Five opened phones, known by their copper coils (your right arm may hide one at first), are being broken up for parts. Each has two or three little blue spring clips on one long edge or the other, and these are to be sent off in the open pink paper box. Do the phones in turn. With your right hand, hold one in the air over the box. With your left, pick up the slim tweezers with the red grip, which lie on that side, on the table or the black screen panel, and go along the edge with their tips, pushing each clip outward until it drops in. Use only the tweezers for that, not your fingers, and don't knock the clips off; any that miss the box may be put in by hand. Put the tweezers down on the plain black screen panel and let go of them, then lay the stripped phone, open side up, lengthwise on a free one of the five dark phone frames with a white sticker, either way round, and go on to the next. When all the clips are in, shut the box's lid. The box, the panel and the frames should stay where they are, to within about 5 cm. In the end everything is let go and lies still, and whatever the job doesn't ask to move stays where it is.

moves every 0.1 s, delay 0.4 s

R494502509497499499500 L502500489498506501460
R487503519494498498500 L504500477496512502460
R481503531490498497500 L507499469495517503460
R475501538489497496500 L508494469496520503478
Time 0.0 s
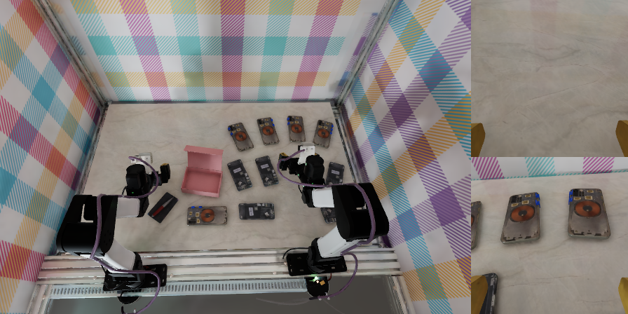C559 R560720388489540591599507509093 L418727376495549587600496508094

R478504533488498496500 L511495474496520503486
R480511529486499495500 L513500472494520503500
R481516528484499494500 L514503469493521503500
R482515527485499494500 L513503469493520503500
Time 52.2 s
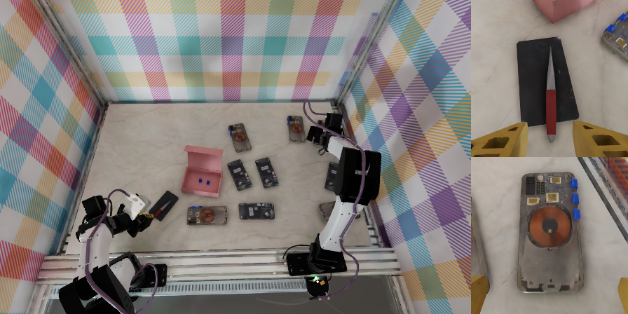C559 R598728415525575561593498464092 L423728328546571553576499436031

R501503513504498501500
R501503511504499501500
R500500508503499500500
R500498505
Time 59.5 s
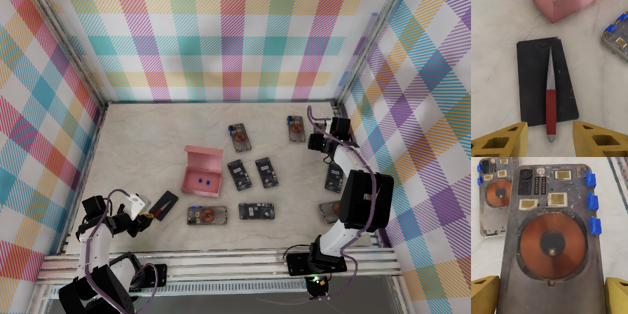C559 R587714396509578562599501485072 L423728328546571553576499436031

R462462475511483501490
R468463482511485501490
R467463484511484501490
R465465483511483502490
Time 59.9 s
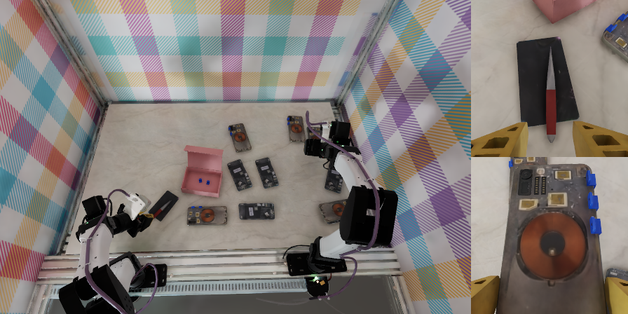C559 R581710389501578562600502495072 L423728328546571553576499436031

R460467477511481502490
R467468483511485502490
R466468483511484503490
R464469482510483503490
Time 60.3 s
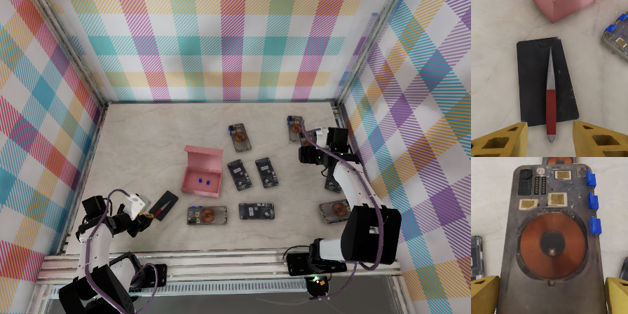C559 R571707380491578562599503510072 L423728328546571553576499436031

R460470477510481503490
R456470475510479504490
R455471474510479504490
R457472475510480504490
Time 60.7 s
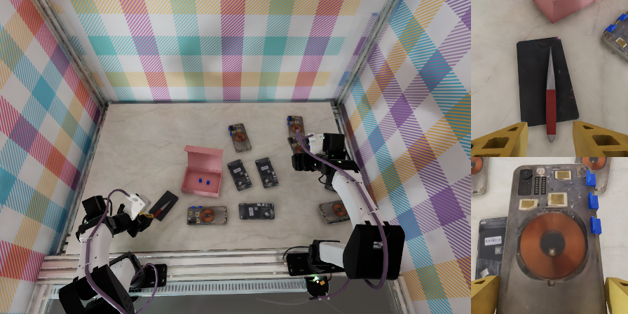C559 R563705372482578560597505524072 L423728328546571553576499436031

R456474475509480504490
R456475475509480505490
R457476477509480505490
R457476477509480506490
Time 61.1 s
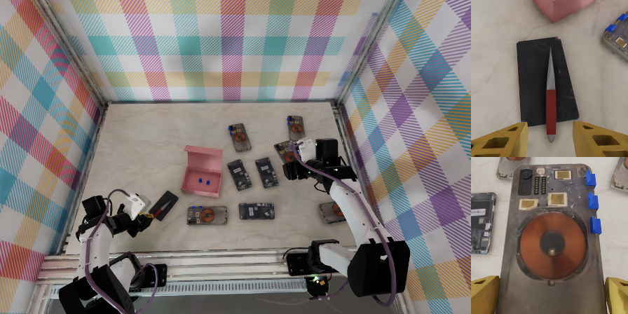C559 R553702365471577557592506539072 L423728328546571553576499436031

R456476477509480506490
R456476478509481507490
R454477479509481508490
R454478480509481508490
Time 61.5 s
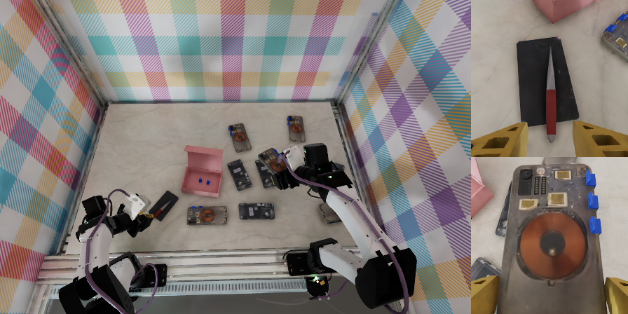C559 R541701356460577550583506556072 L423728328546571553576499436031

R453478482509481509490
R450479487509482509490
R447481492508482510490
R444481496508482510490
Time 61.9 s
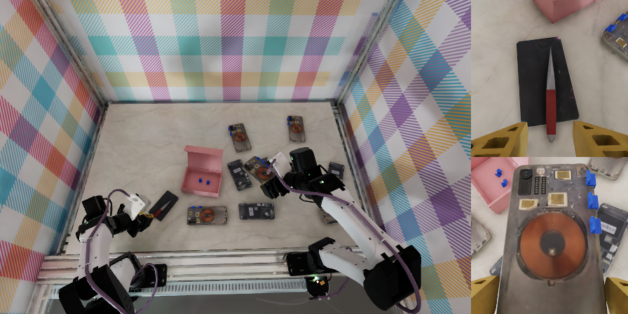C559 R529701349451577541570507571072 L423728328546571553576499436031

R456475501509487511490
R453471507511487513490
R447469513512486515490
R438471514512483516490
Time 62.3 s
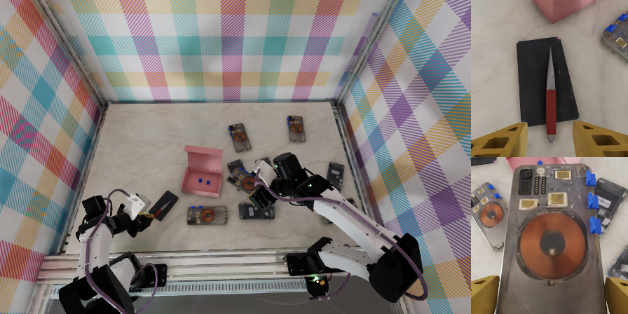C559 R516706341445579527554509583072 L423728328546571553576499436031

R446469513512486516490
R448470516512486516490
R447472520512485517490
R441478523511483516490
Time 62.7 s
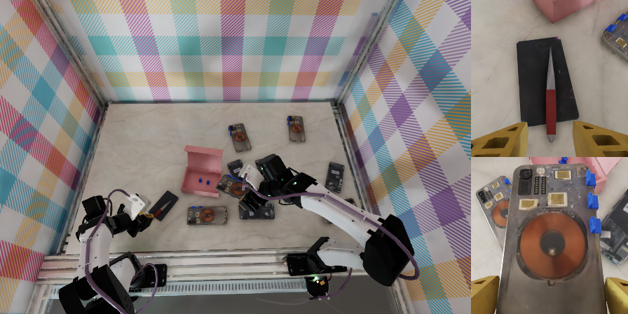C559 R508710340443580520546511588072 L423728328546571553576499436031

R449476518511486516490
R454480515511486516490 L504506504
R458481514511486516490 L507511507
R458484515510486516490 L508514508499501500500
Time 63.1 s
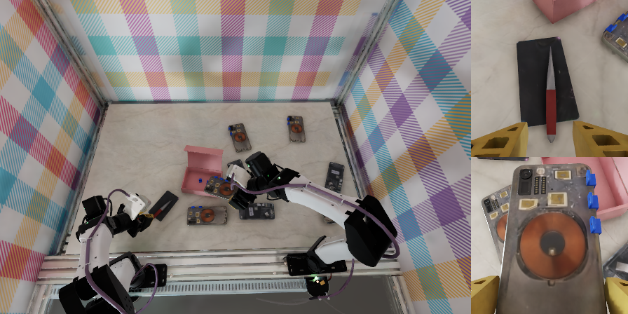C559 R498714343440579514536512592072 L423728328546571553576499436031

R464479513509489515490 L503510508
R469475511510491515490 L499511510501499503500
R472471511510493516490 L499514511502499504500
R473473511510494515490 L501517509501499503500
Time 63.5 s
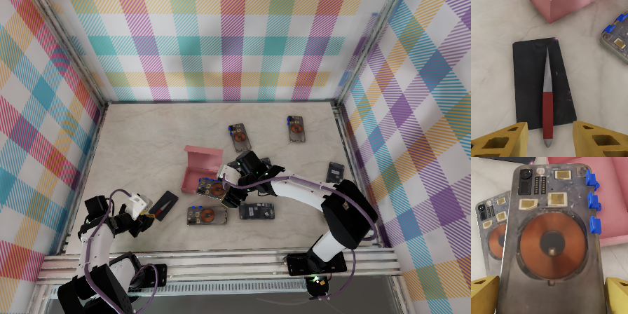C559 R490722346437578507526512596072 L426731328549571551575496434031

R476477509508494514490 L500515509502499503500
R479478507507495513490 L497511510503498504500
R480478506507495512490 L496509509503498504500
R481478504506496512490 L496510507502498504500
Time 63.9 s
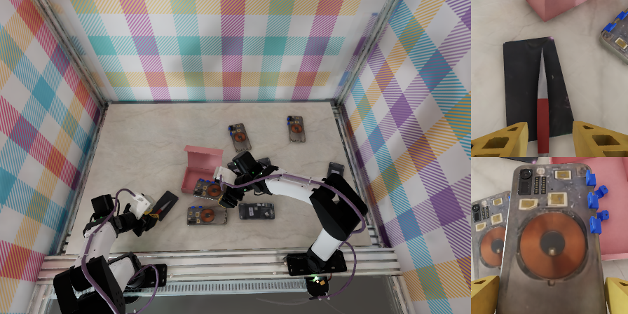C559 R488725347435576506522511597072 L427735329550571550575494434031

R483480504506496511490 L496511506502499504500
R484481503505496511490 L496511505502499504500
R485481502505496510490 L496507505502499504500
R484480502505496510490 L496504505502499504500
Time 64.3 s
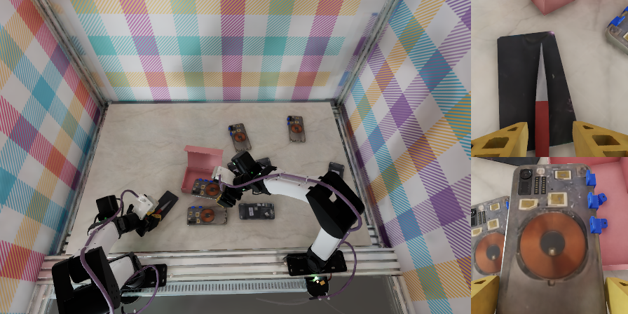C559 R487725348434575506520510597072 L427737330549571551575495434031

R484479502505496510490 L497502504502499503500
R485479503505496510490 L497502503501499503500
R485479503505496510490 L498503502
R486480503505497509490 L498503502
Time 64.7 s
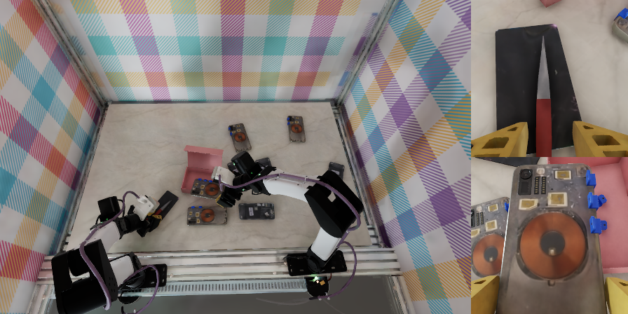C559 R486726348433574506520510597072 L427740331549571551575495434031

R489483503504498507490 L498503501
R492486502503499505490 L498502501
R495489501503499503490
R497491500502500502490
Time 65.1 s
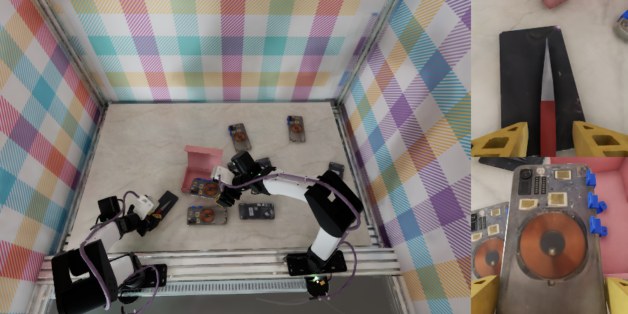C559 R485725348431572506518510598072 L427740331548571552576497435031

R498492500
R499493500
R499493501
R500494501
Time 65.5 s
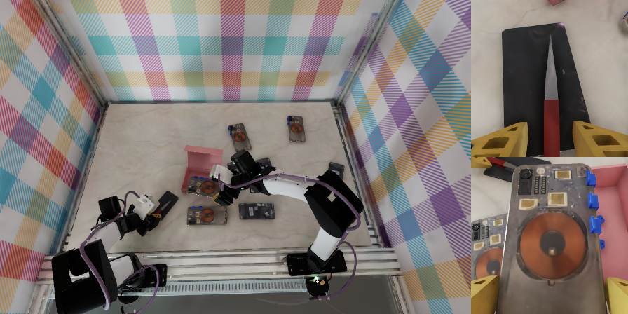C559 R483723349428569506517508598072 L426740332546572552576498435031

R500497501
hold
hold
hold
